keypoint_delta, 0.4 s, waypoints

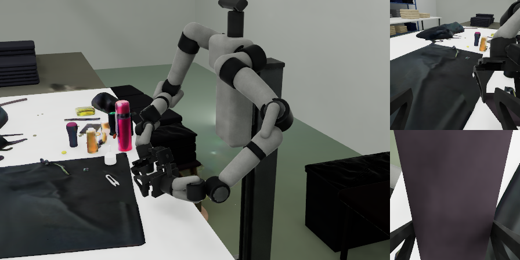R -139 716 1438, 34 87 -37, -75 1 -66, 78. L -149 618 1287, -70 2 71, 71 -3 70, 89. Base. Camera 824, 0 34 94, 100 0 0

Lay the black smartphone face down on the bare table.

R547528438445527542467526560 L485460412498573489502572473
